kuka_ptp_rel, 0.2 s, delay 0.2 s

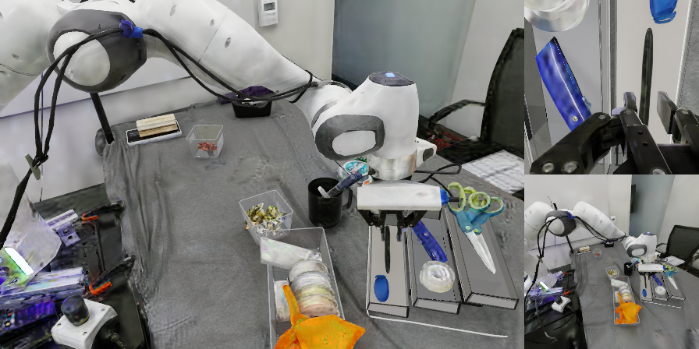R joints -24 58 -2 -70 0 136 -75, 710 -338 63, 11 -8 -99, -74 66 -13, 22. Camera 251 -734 618, 33 75 -57, 90 -44 -7

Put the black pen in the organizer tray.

PTP_REL {A1 -0.68, A2 -3.49, A3 0.56, A4 -1.03, A5 0.26, A6 -5.10, A7 -0.13}
GRIP(80.5)
